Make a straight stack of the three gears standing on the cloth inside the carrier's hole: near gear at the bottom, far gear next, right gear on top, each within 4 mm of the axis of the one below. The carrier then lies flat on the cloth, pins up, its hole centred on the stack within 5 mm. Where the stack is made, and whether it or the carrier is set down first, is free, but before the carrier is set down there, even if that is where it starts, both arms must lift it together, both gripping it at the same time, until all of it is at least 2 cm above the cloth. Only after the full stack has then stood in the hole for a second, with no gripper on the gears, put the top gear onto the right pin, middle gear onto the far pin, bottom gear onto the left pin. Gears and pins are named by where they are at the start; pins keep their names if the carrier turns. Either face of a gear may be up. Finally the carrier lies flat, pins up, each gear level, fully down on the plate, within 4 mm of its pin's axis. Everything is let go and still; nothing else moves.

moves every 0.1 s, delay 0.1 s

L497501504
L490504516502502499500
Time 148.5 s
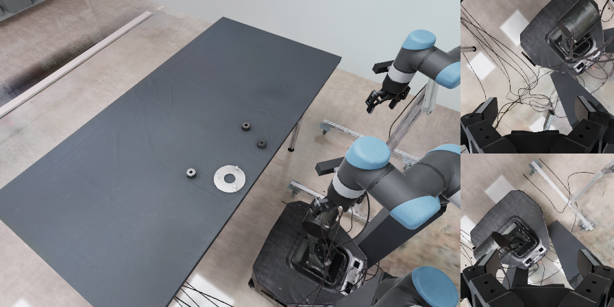C553 R638694446501600502597499525085 L568693340500600501597500525085

L479509535505503499500
L464516556508505498500
L449526576511508498500
L434538592513510497500
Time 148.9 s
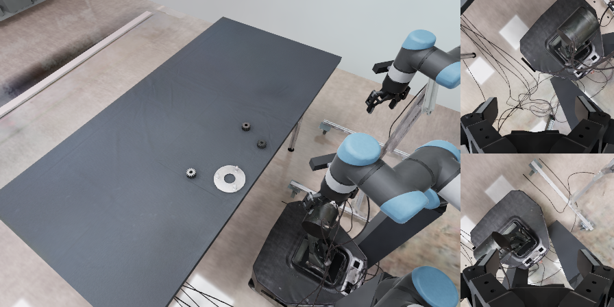C553 R638694446501600502597499525085 L563694348501600505597498523085

L421552603516512498500
L436544581513509498500
L429556583514510499500
L423568582515511500500
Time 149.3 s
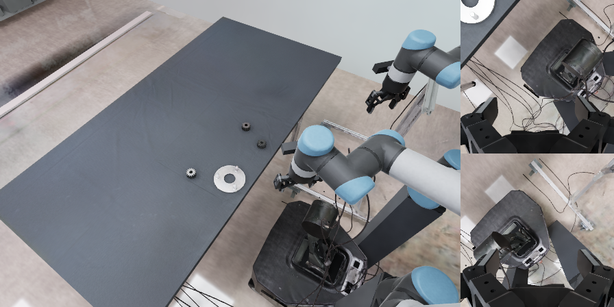C553 R638694446501600502597499525085 L547704370503599516599494515085

L438557563512509501500
L431571564513510502500
L429581561514511502500
L425593559516512503500
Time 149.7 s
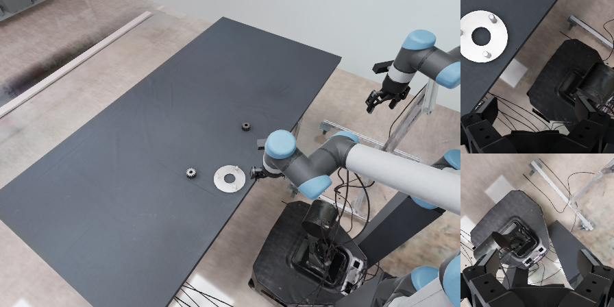C553 R638694446501600502597499525085 L530718387504596527600494506085

L442576544512509503500
L445578537512509503500
L453575528511508503500
L458570523510508503500
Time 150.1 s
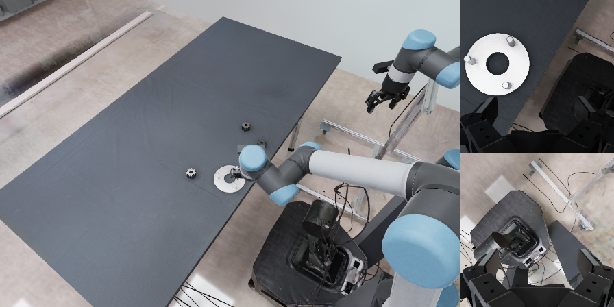C553 R638694446501600502597499525085 L514737399504593537600497497085

L468558516508506503500
L479540510505504502500
L488525505503503501500
L494514502
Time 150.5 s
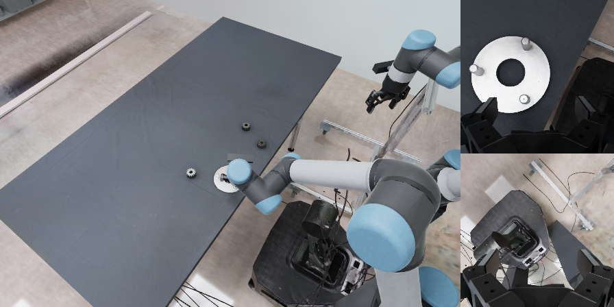C553 R638694446501600502597499525085 L506751404504590543600500491085

L497508500
L499505500
L500504499
L500503499
